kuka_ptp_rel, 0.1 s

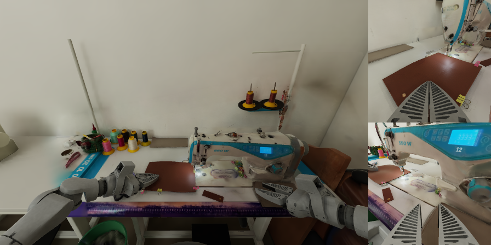R joints -115 -38 31 -124 31 -23 35, 305 -303 57, 75 46 -48, 53 -85 1, 40. L joints 82 42 2 -105 -24 19 -39, 401 160 20, 60 -66 -44, -75 -67 -1, 0. Base. Camera -124 24 583, 89 0 -45, 0 -100 0

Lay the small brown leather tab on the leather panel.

R: PTP_REL {A1 0.37, A2 -0.54, A3 -0.47, A4 0.09, A5 0.00, A6 0.02, A7 0.33}
R: GRIP(42.1)
